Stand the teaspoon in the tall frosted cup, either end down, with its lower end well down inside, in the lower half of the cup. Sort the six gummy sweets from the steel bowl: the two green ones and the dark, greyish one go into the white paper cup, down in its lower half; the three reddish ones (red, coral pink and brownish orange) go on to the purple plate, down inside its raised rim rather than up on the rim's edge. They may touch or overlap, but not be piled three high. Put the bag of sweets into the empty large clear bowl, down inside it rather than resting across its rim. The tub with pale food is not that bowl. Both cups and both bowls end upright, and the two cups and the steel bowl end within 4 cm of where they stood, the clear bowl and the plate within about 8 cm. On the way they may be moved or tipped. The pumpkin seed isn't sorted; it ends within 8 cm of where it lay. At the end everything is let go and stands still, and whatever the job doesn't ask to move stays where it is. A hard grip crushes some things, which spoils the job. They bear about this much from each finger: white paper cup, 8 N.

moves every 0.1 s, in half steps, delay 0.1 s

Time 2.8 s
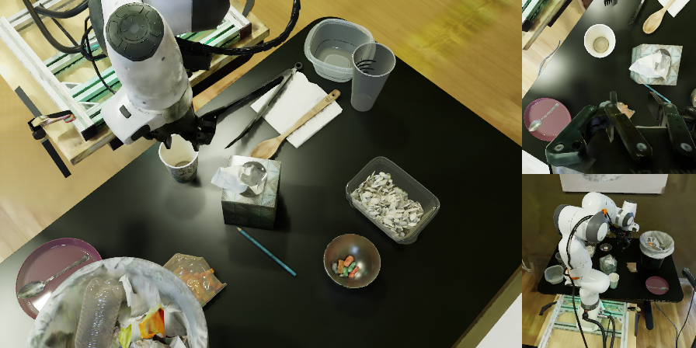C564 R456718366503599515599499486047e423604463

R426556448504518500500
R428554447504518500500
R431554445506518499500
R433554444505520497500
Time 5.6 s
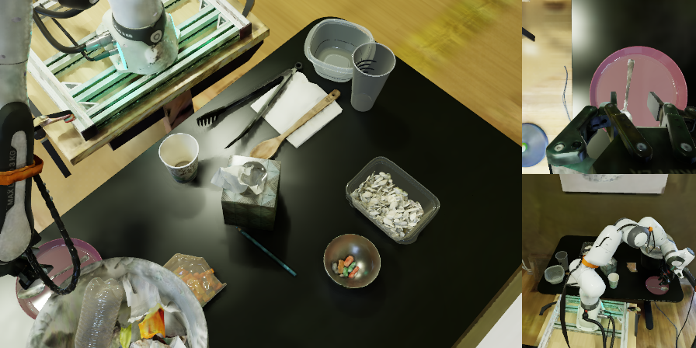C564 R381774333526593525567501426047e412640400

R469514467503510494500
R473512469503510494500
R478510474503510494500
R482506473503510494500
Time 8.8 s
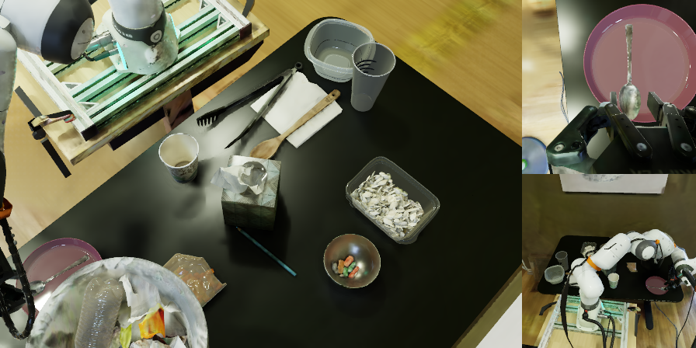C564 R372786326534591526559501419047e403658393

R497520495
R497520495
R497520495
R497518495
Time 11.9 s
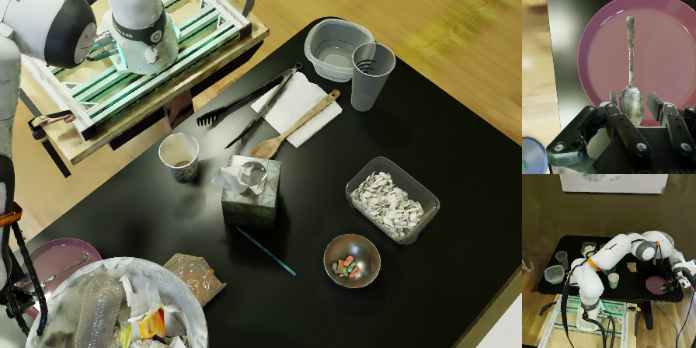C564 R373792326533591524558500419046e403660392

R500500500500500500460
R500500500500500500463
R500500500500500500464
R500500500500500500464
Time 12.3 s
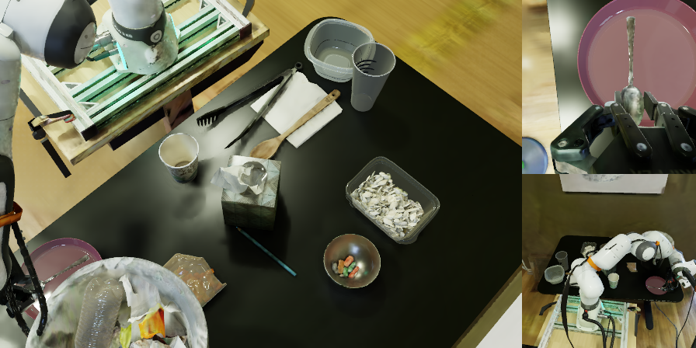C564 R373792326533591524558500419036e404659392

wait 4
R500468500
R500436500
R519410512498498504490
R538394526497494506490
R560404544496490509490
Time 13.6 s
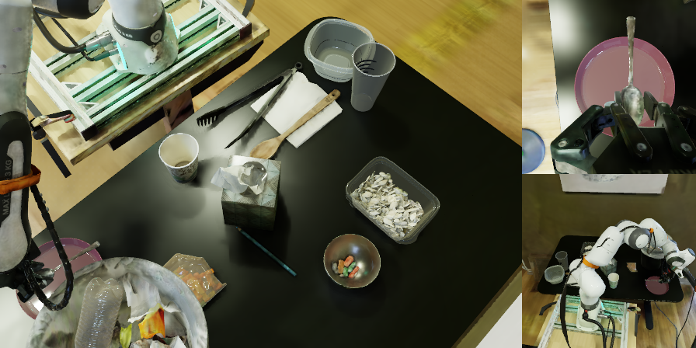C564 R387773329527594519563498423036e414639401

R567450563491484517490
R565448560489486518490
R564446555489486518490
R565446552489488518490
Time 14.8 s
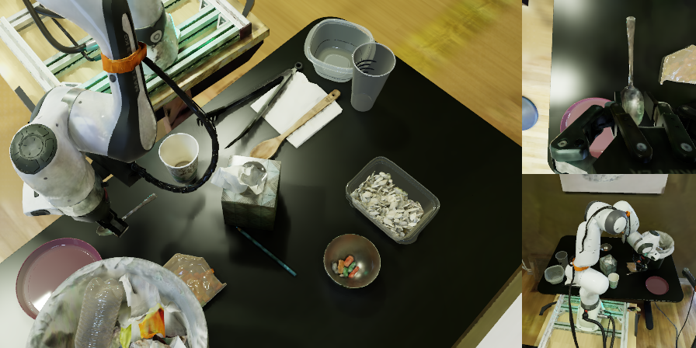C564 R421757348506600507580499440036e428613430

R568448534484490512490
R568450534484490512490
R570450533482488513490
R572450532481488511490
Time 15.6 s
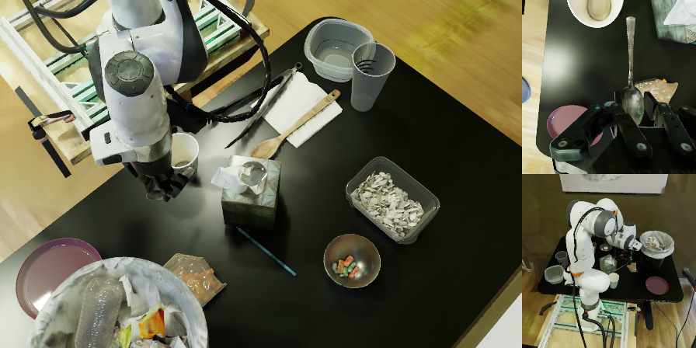C564 R445746360496600494588500452036e426606451

R572454528480490509490
R573454529480490509490
R573456529480490509490
R573456529480488509490
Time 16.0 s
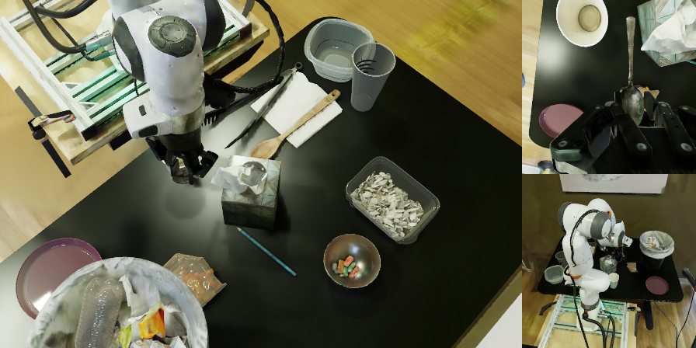C564 R457741366493599485591500458036e424605459

R573456529479488508490
R571456530479490508490
R571456530479490508490
R571456530479490508490
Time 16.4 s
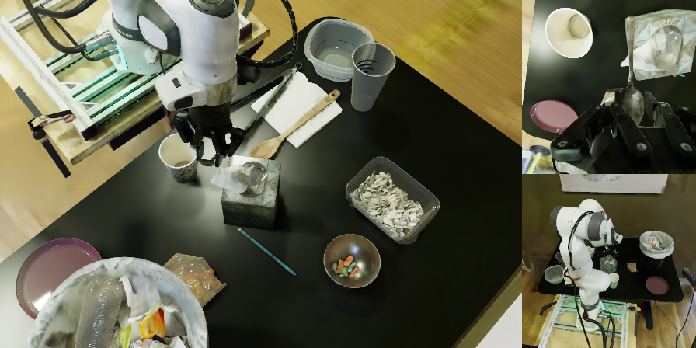C564 R469737373492597477594500466036e423604467

R569456531479490508490
R569456531480490509490
R567456532480490509490
R566456533480490509490
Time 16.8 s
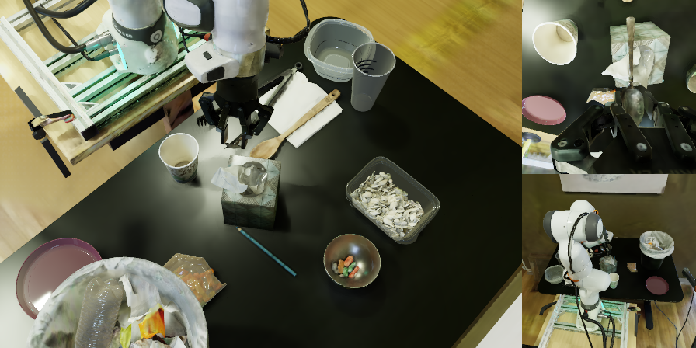C564 R482733380493595468596498473036e423604473

R567456535480490509490
R567458535477492509490
R568458534477492509490
R570456536477492509490
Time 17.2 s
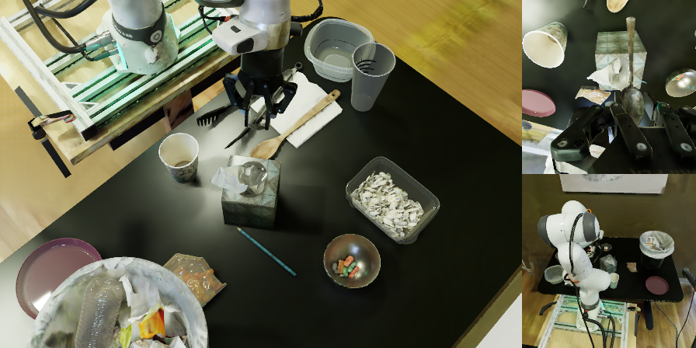C564 R492730388494592460598498480036e423605477

R573456534477490509490
R576452532476490507490
R581452532475490505490
R582452533477492504490
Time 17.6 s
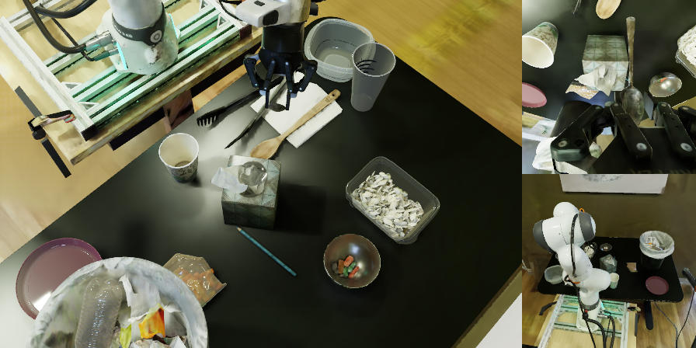C564 R502727397495588452599499488036e423606481

R585454534477492504490
R586454536477492504490
R588456537476490502490
R591460537478490501490
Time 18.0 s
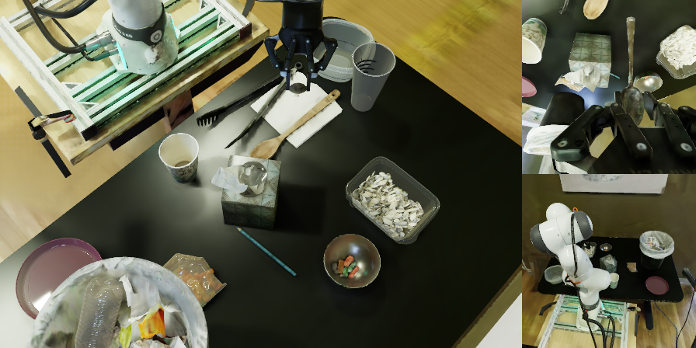C564 R512723405497583444600499494036e424606484

R595464540478490501490
R598468540480490502490
R601470543479490500490
R604472544481492499490
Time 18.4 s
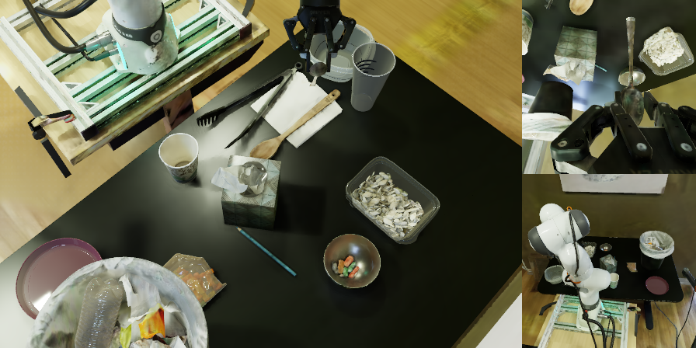C564 R522719413502577436600500502036e426606485

R605474545481492499490
R606476547486494499490
R609478548487494498490
R612480546491496496490
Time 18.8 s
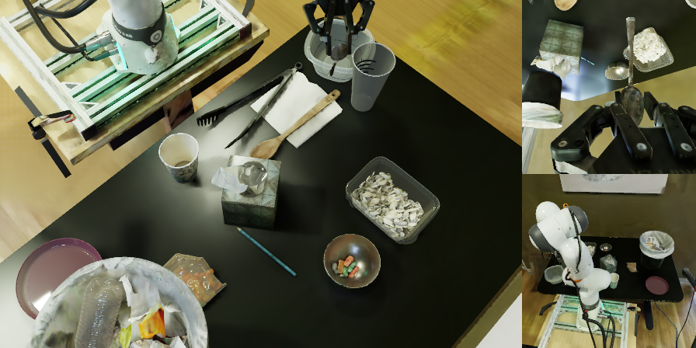C564 R534717423506571429600501509036e432606481

R612482546494498497490
R591486528
R587488526
R582490522498506497490
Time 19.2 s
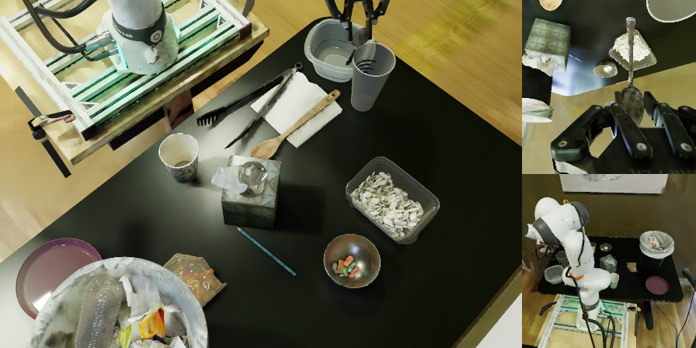C564 R543716429508569428599502512036e438606475

R580488523498506497490
R571488519500506496490
R566490515500504496490
R561488509500504496490
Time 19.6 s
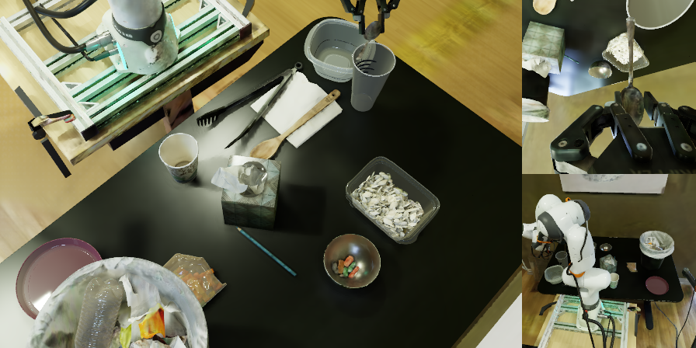C564 R550717433507569428599502512036e444607469

R555486507499504494490
R552484507499506494490
R549484504497506495490
R548484502497506495490
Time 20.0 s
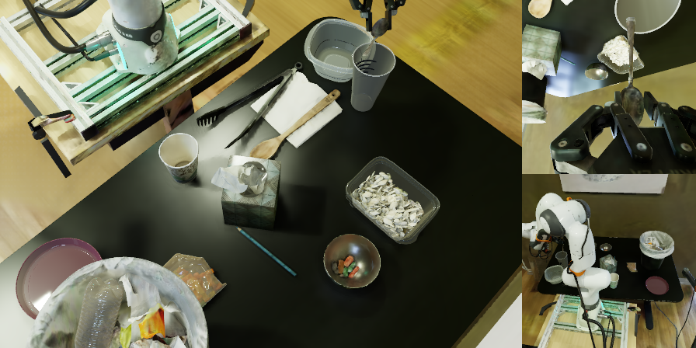C564 R553717436507569428599502512036e448608465

R548484502498506497490
R547484501500506496490
R542484496499506494490
R537484492497504495490
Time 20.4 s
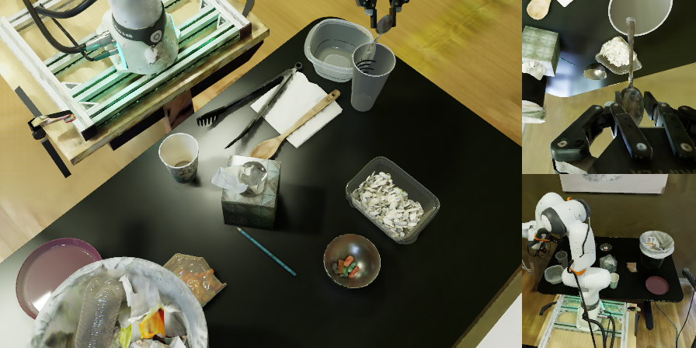C564 R556717438507569428599502512036e451609463

R532484491497504495490
R529484490497506495490
R529482490497506495490
R529482490497506495490
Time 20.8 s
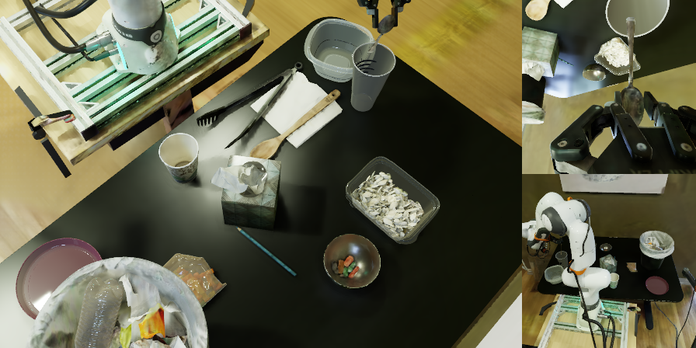C564 R556717438507569428599502512036e452609462

R528486493500504496490
R520492495
R511498498
hold
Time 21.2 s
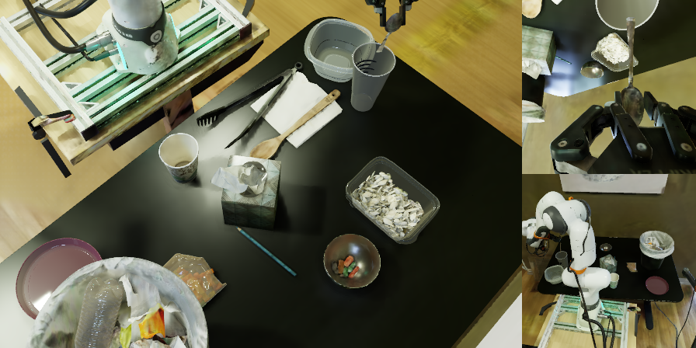C564 R560715437507569428600500510036e454610460

hold
R496498500
R495496499
R496496498
R495496496
R495496496
R495496496
R496496498
R496498498
R496498500
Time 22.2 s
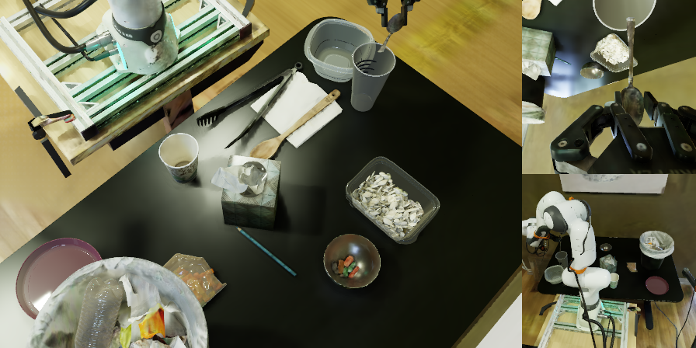C564 R560715437507569428600500509036e454610459

R496500500
R496500500
hold
hold
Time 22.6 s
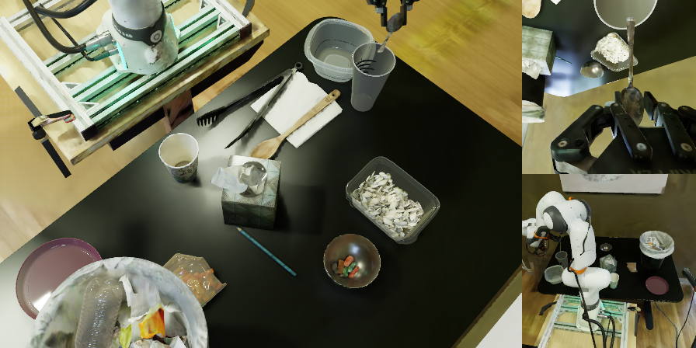C564 R560715437507568427600500510036e454610460

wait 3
R500528504
R500554507
R501582509
R504604511
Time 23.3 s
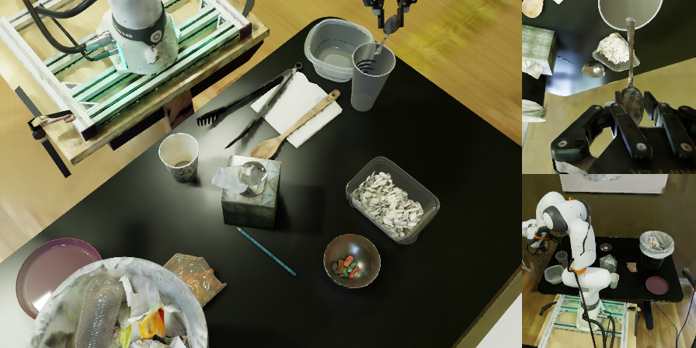C564 R558717436506568427600501510036e455610459

R508616514
R508622514
R510622513
R510614513
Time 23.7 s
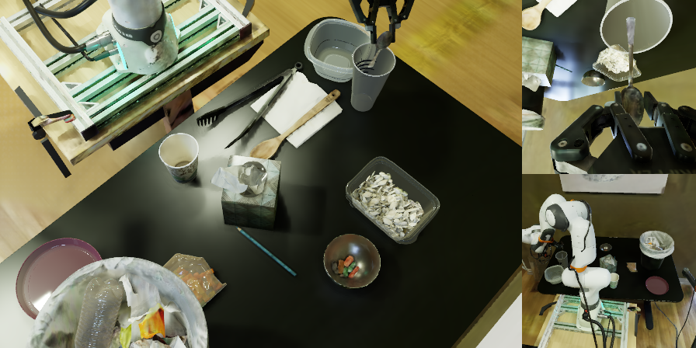C564 R557732438507568427599501511036e462615454

R512590512
R511576510
R512564509
R516550507
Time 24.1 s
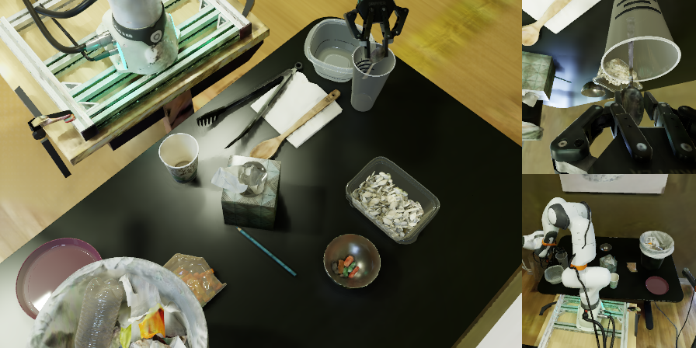C564 R556742439507569428599501511036e468619450

R516548507
R516544504
R516544504
R515536503
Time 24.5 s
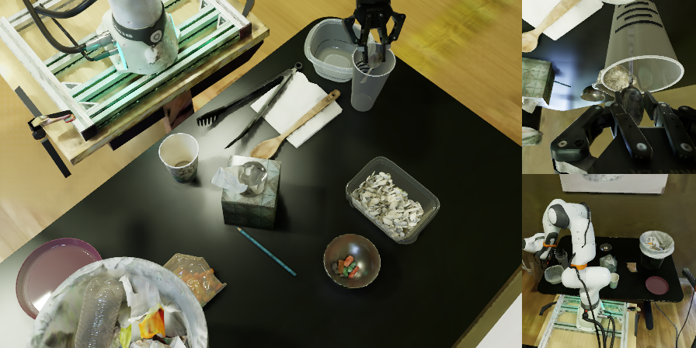C564 R556748439507569428599501511036e471621449

R516534504
R515534505
R514534504
R514536504
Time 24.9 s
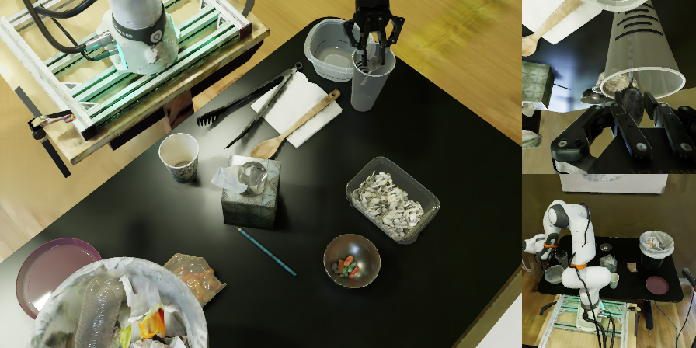C564 R556750440507569428599501511036e472623448

R514536504
R515530503
R514524501
R514520501496502498514
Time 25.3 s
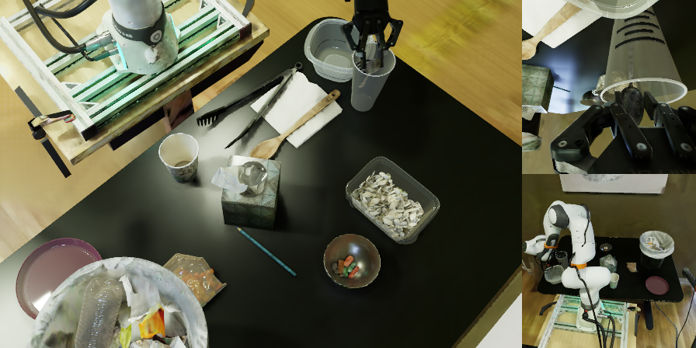C564 R556752440507570429599501511036e474624447

R514516501496502498511
R514516501496502498511
R513516502496502498506
R510516501
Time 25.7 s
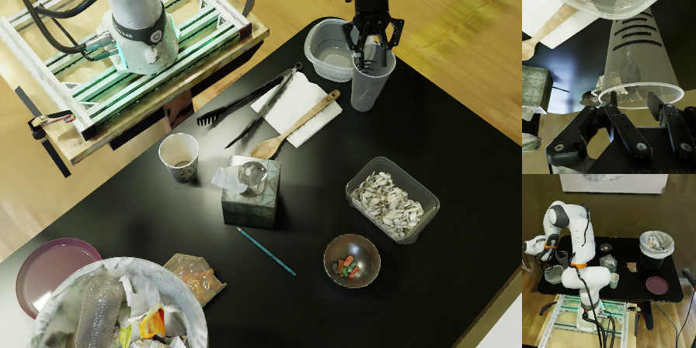C564 R557753440508569428599500511047e475625447

R507512500
R504506500
R502502499
hold
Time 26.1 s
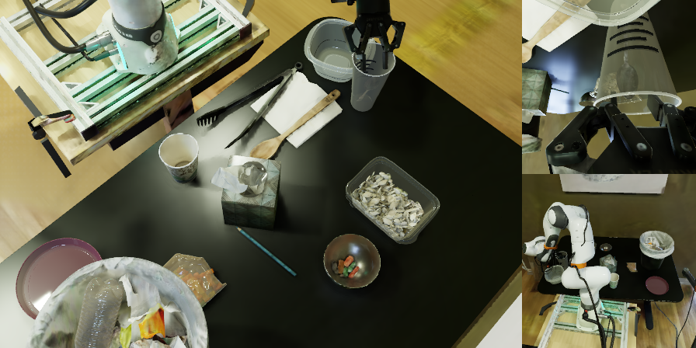C564 R558755440507569428600500510047e477626447

R499496498
R497496499
R497496499
R497496499
R497496499
R497496499
R497496499
R497496499
R497496499
R497496499
R497496499
R497496499
R497498499
R496500500
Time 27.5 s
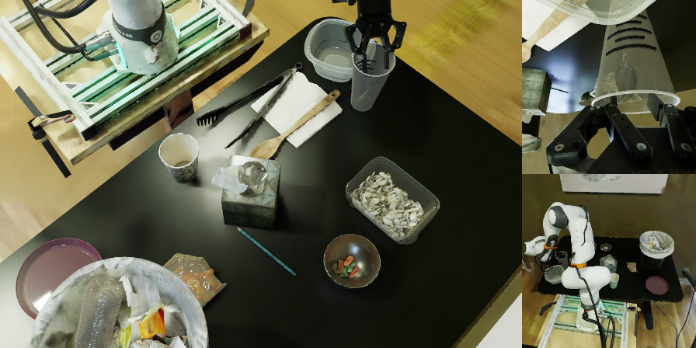C564 R559755440507568427600499510047e477627447

R496500500
hold
hold
hold
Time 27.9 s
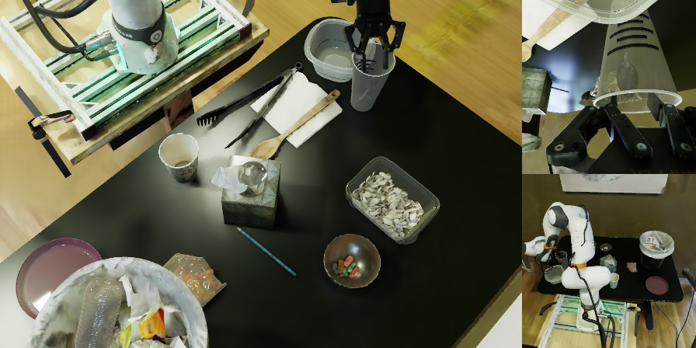C564 R558755440507568427600500510047e477626448

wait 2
R498478513
R498454524
R494430517504502502500
R487416505506502503500
R481430467512504505500
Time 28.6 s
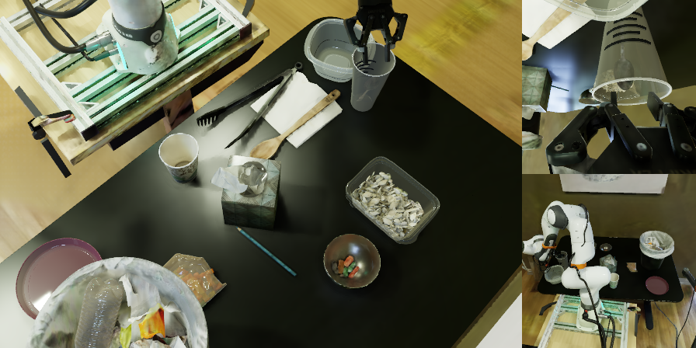C564 R559748442508569428600499509047e473623449

R476450435516506504500
R476478415521506504500
R475496406524506505500
R477508409525506504500
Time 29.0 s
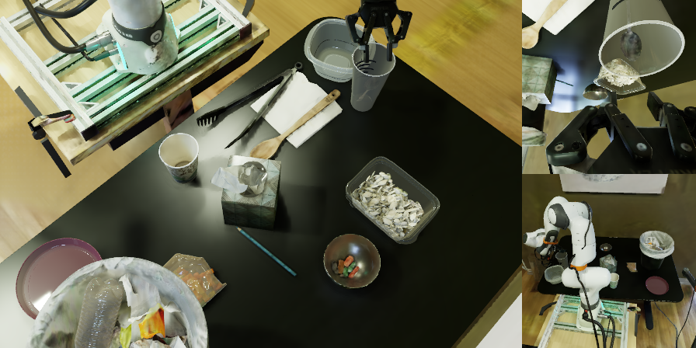C564 R556741433505572431600499506047e465617449

R479516413524506502500
R481518416524506502500
R482522418524506502500
R485524419523506500500
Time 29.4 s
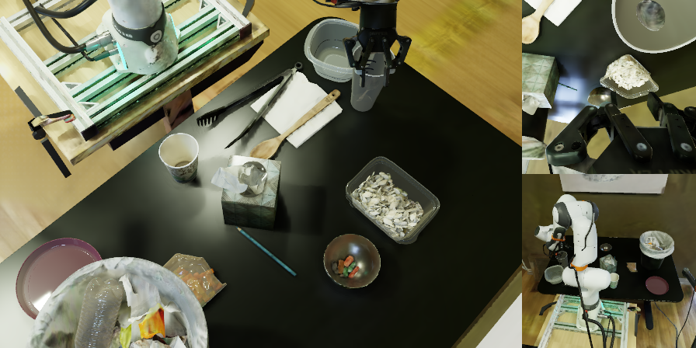C564 R553743418502579439600500502047e460616445

R487524417523504500500
R488526416525504499500
R491530417525506499500
R494532418525506499500
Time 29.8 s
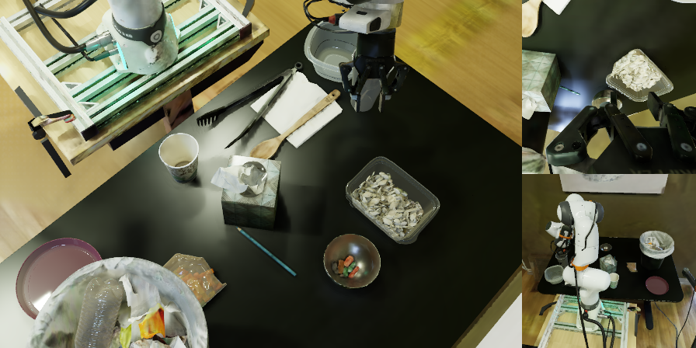C564 R549746404499584446600500499047e457616440

R500536417527506498500
R505540416527506498500
R508546414529506497500
R510548413529506497500
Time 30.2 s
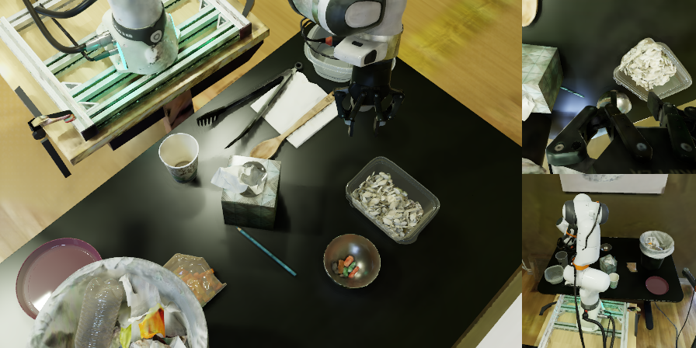C564 R545748391497589454600501496047e455617435

R510550413529506497500
R511552412528506496500
R511552412528506496500
R513554411528506496500
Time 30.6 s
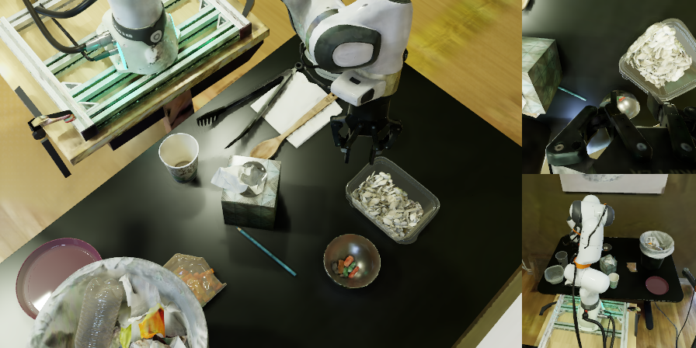C564 R543753378496593463600501492047e454622426

R513554411528506496500
R512556410526506494500
R511556408526506494500
R511558408526506494500
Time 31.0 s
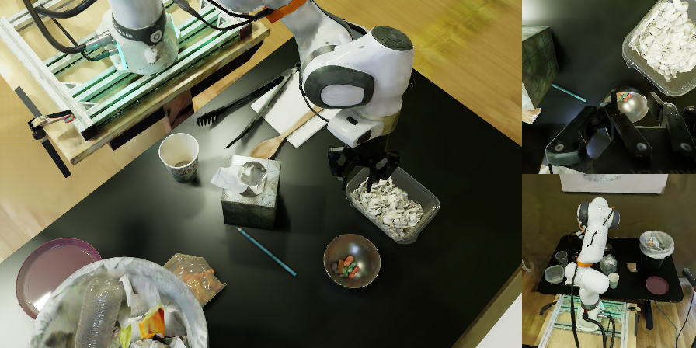C564 R541757364496596473599501489047e453628417

R510558406526506494500
R508560407526506497500
R504560407526508497500
R508550435521506500500
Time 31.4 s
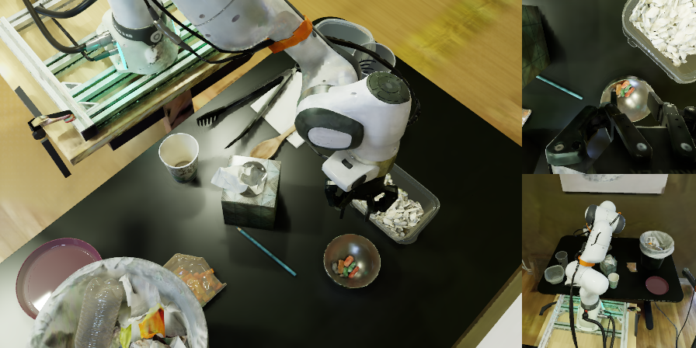C564 R540762351498598483599499486047e451635409

R507548440521506500500
R507544448519504501500
R507542448518504499500
R506536459516504500500
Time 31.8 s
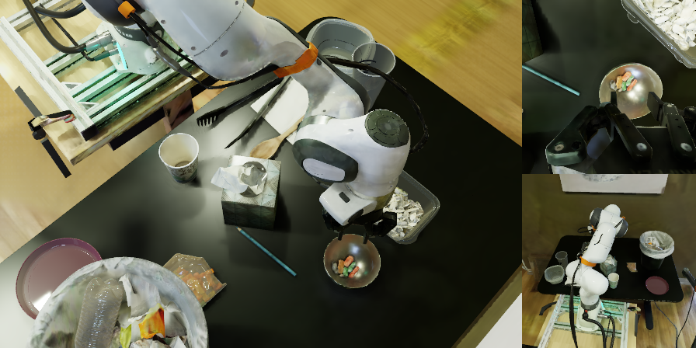C564 R539766342499599489599499483047e451643403

R505536465514504501500
R503534470514502501500
R504532475514502501500
R503532477513502499500
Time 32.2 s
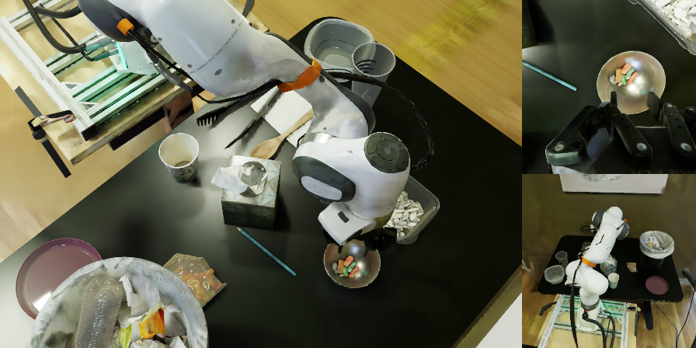C564 R539769336500600493598499482047e451648400

R501530478512502500500
R502530480512502500500
R501530481512502500500
R502528483512502500500
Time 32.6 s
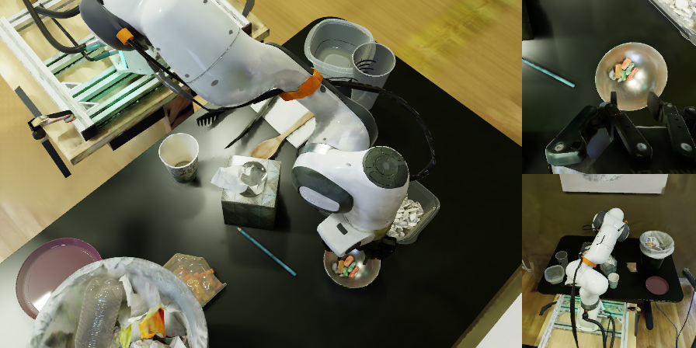C564 R539770333500600495598499482047e451651398

R501526490510502501500
R501524495510502501500
R502524499510502501500
R503522501508502502500
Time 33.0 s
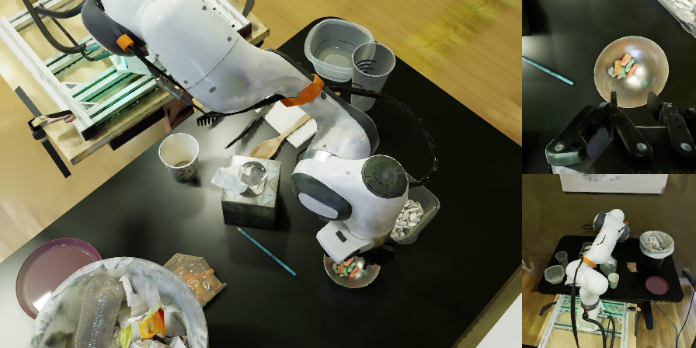C564 R538771331501600496598499481047e452653397

R502522503508502502500
R502520503508500502500
R504518502507500500500
R505514501
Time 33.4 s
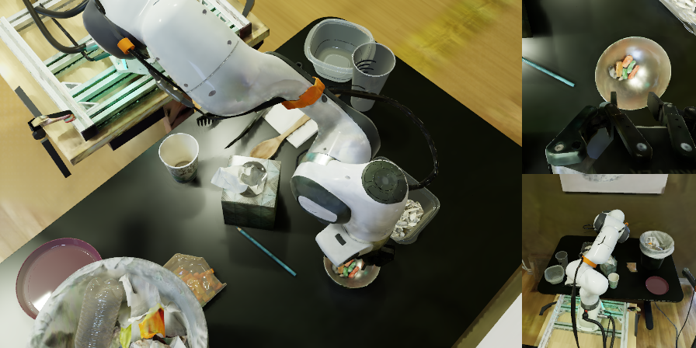C564 R538772331500600499598500481047e452654397

R504508500
hold
hold
R500494500
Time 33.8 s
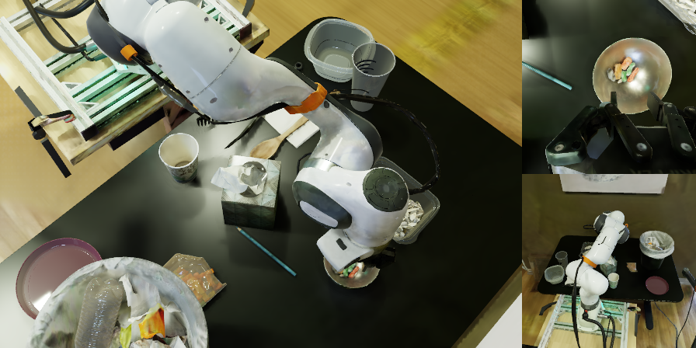C564 R539774331500600501598500481047e453656396

R498496501
R498496501
R497498502
R497498502
R497498502
R497498502
R497498502
R497498502
R497498502
R497498502
R497498502
R497498502
R497498502
R499500510511510498475
R500504516520522495474
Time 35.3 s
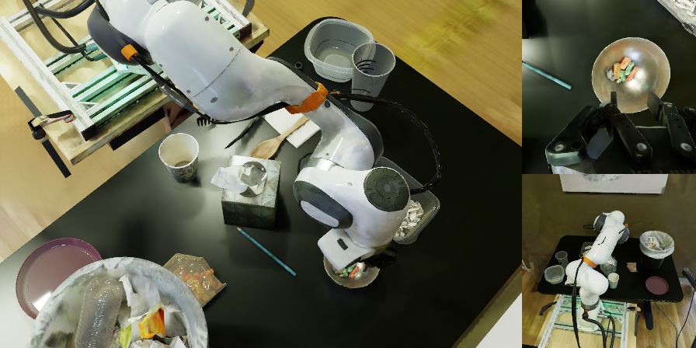C564 R539774331501600501598500480046e453656396

R502506520529530490477
R506508518532536488486
R512516516535540484495
R517528518537542483500
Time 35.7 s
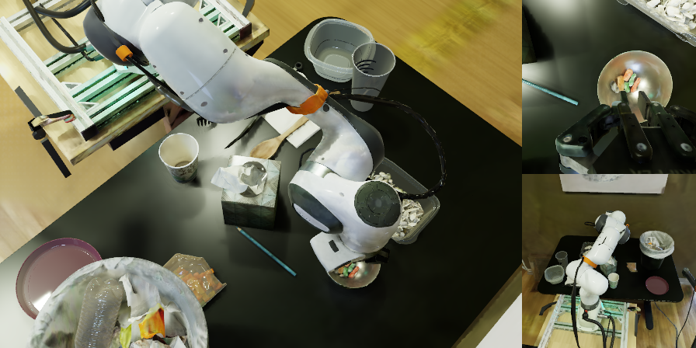C564 R538773336504599514595500469021e451657395

R524552518531536486500
R527568519526530489500
R528560512517522493500
R527554507510516494500
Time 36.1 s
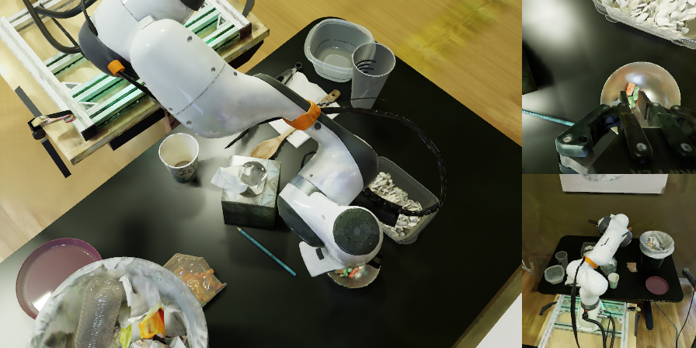C564 R538778340512596526590501456021e449661393

R527546498504512495500
R528538493501510495500
R529536490500508496500
R528536488500508496500
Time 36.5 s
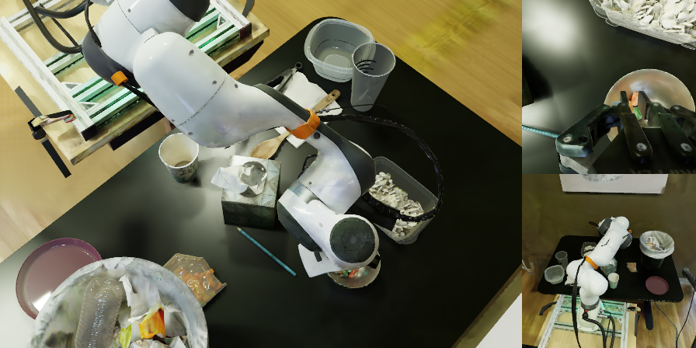C564 R539783343513595530589503454021e449665392

R528536488498508497500
R526534485497508495500
R523534484497508495500
R522532482495508496500
